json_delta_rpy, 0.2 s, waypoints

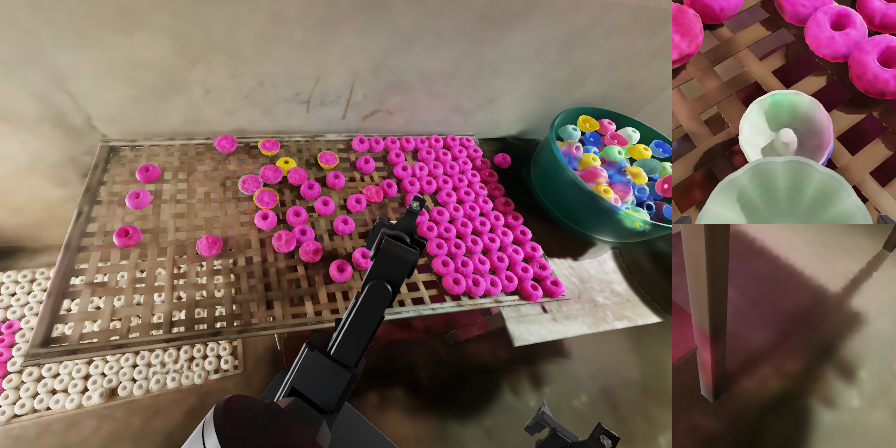R 515 -286 -17, 85 -12 -51, -4 -98 18, 99. L 575 240 120, 72 14 -68, 19 -98 0, 63. Base. Camera 195 218 681, 48 22 -85, 60 -79 13

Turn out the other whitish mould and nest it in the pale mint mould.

{"right": {"position": {"x": -0.9, "y": -0.1, "z": 0.8}, "rotation": {"roll": 0.1, "pitch": -0.2, "yaw": 0.0}}, "left": {"position": {"x": 13.6, "y": -4.8, "z": -26.0}, "grip": 0.59}}
